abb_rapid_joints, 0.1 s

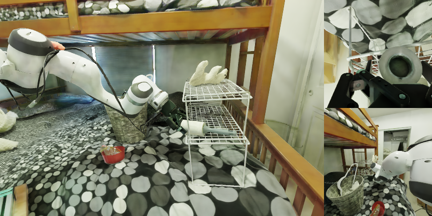R joints 62 68 -63 -95 8 146 88, 749 20 181, 37 -68 -63, 91 41 9, 88. Camera 219 -481 510, 57 77 -30, 80 -60 -1
MoveAbsJ [61.8,68.2,-63.2,-94.8,8.4,145.6,88.2], vmax, fine, tool0;
g_MoveTo 87.9;

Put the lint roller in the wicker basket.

MoveAbsJ [61.8,67.7,-63.0,-95.1,8.5,145.9,87.9], vmax, fine, tool0;
g_MoveTo 88.4;
